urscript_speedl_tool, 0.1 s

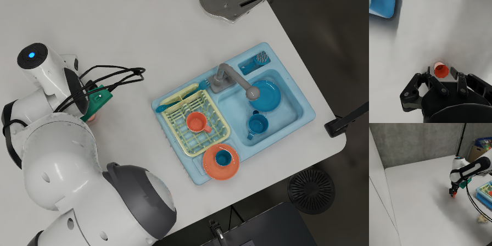R -286 1057 295, 9 99 -8, -70 0 -71, 67. Camera 1097, 0 97 24, 100 0 0

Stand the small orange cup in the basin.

speedl(in_tool([0.000, 0.000, 0.000, 0.00, 0.00, 0.00]), a=5)
rq_move(74)
